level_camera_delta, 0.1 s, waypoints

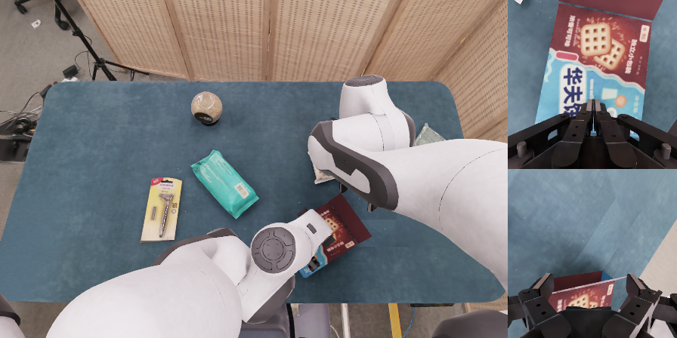R 272 731 196, 19 86 -47, 53 -50 -69, 85. L 128 767 78, 29 95 11, 61 -10 -78, 1. Camera 837, 0 93 36, 100 0 0

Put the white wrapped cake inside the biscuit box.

R494510549488475517500 L497502500500500500499
